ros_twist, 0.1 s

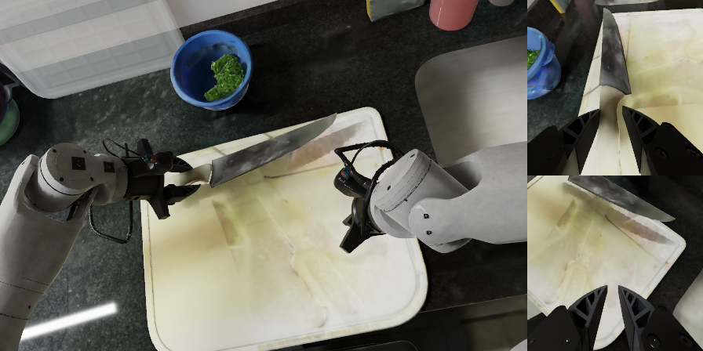R 284 -79 119, 26 23 -94, 66 -75 0, 17. L 430 210 73, 17 -55 -82, -98 -17 -10, 38. Camera 97 -14 870, 36 10 -93, -16 -97 -17

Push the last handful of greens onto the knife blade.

right_twist: {linear: {x: 0.000, y: 0.000, z: 0.000}, angular: {x: 0.00, y: 0.00, z: 0.00}}
right_gripper: {position: 0.016}
left_twist: {linear: {x: -0.040, y: -0.045, z: -0.103}, angular: {x: -0.02, y: 0.15, z: -0.12}}
left_gripper: {position: 0.000}
